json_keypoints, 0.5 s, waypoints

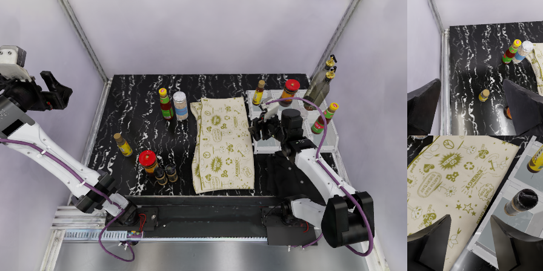R 324 -188 170, 75 50 -43, 55 -83 0, 56. L 249 439 475, 95 -9 -30, -9 -100 1, 86. Camera -189 13 951, 51 1 -86, 0 -100 -1
{"right": {"points": [234.0, -248.2, 221.7, 303.0, -156.5, 170.0, 345.2, -219.7, 169.9]}, "left": {"points": [134.9, 449.7, 510.7, 244.2, 386.0, 475.7, 253.9, 492.0, 474.8]}}

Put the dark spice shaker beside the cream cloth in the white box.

{"right": {"points": [201.8, -188.8, 214.3, 244.1, -85.8, 154.1, 302.4, -141.7, 153.6]}}
